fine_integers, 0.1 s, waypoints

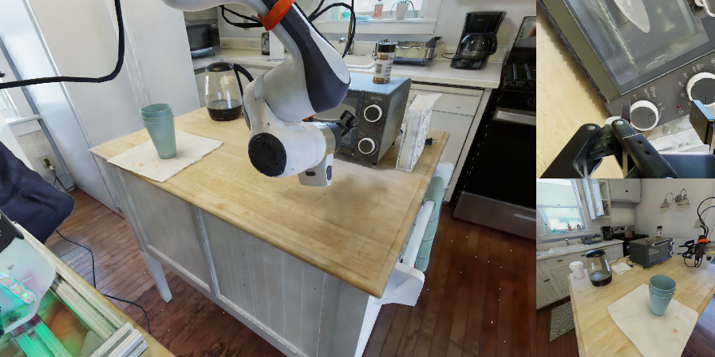R 646 -352 123, 96 -5 -26, 20 -50 84, 58. Camera 7 -549 404, 70 48 -53, 54 -84 -4
64563,-35192,12312,18236,10119,13571,5821

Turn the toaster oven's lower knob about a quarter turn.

65219,-36588,10556,18028,9317,14205,5797
